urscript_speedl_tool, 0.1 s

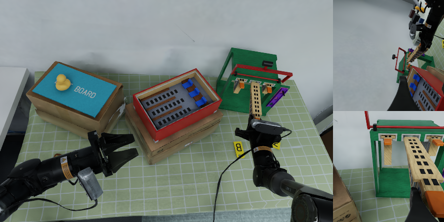R 365 666 375, 14 26 95, 99 0 -15, 18. L -40 514 202, 94 -4 35, 15 94 -30, 45. Camera 849, 8 86 51, 100 -9 0

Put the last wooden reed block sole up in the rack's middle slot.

speedl(in_tool([-0.001, -0.004, 0.015, 0.00, 0.00, 0.00]), a=5) # right
rq_move(246) # right
speedl(in_tool([0.000, 0.000, 0.000, 0.00, 0.00, 0.00]), a=5) # left
rq_move(139) # left
